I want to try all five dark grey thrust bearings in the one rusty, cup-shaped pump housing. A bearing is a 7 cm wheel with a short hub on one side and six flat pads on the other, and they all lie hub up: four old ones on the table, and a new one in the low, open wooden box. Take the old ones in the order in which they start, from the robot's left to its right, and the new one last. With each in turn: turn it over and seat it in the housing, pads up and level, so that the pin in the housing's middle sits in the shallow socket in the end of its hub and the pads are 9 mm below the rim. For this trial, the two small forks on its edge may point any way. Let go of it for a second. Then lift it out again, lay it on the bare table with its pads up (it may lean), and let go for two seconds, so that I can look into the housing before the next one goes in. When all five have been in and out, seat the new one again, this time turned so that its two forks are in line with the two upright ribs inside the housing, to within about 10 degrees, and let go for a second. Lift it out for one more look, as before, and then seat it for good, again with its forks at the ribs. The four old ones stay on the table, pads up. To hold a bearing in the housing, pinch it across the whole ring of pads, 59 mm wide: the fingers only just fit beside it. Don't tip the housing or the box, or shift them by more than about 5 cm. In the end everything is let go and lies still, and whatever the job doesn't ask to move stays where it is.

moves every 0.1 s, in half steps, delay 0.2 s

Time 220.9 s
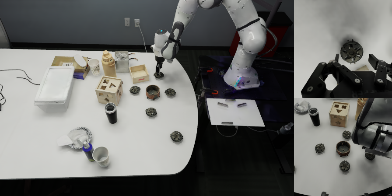C551 R524772538501600500471501404077e580612512

R498504502
R498504502
R498504502
R498504502
R498504502
R498504502
R498504502
R498504502
R498504502
R496504502
R496502500
R494502499
R494502499
R494502499
R496500500
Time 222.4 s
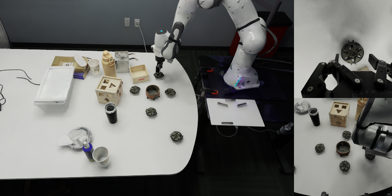C551 R525773538501600500471501404077e580613512

hold
hold
hold
hold
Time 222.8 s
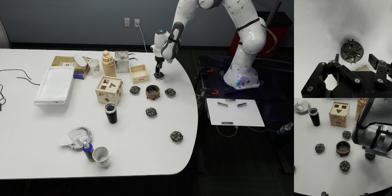C551 R524773538501600500471500404077e580613513

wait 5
R500504500
R500510500500502500500
R500520500500504500500
R498532502500506500500
R498536502500506502500
R496538502500508502500
R494532501500508502500
R492524501500506502500
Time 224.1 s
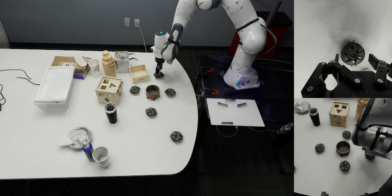C551 R525777538501600500471500404077e579616513

R492514499500506502500
R492508499500506502500
R494504499502506502500
R494502499502506502500
